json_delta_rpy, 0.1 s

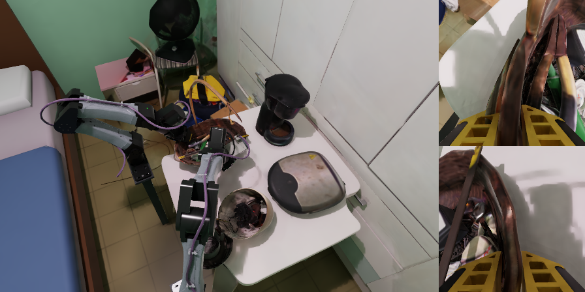R 346 122 72, 53 34 -78, 14 -94 -31, 13. L 227 289 72, 57 6 -82, 55 -77 33, 14. Camera 43 -401 959, 26 53 -81, 90 -44 0

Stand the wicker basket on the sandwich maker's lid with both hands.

{"right": {"position": {"x": -1.5, "y": -3.8, "z": 1.3}, "rotation": {"roll": -0.2, "pitch": 0.4, "yaw": -0.6}, "grip": 0.00}, "left": {"position": {"x": 0.8, "y": -2.8, "z": 2.1}, "rotation": {"roll": -0.1, "pitch": 0.5, "yaw": -0.9}, "grip": 0.00}}
